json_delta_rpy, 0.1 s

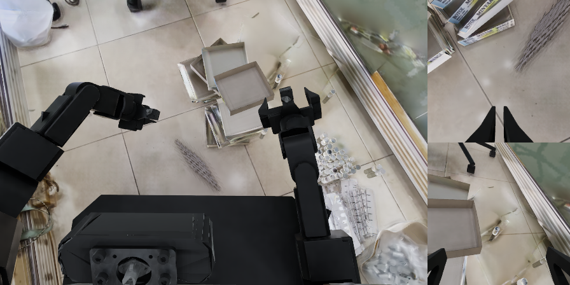R 445 -224 286, 93 2 -38, 15 -94 31, 99. L 422 149 169, 9 -51 -86, -95 21 -22, 7. Camera 112 -45 934, 30 1 -95, 2 -100 0

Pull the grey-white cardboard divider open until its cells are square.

{"left": {"position": {"x": -0.5, "y": -3.3, "z": -5.0}, "rotation": {"roll": 1.3, "pitch": 1.7, "yaw": -3.6}, "grip": 0.08}}
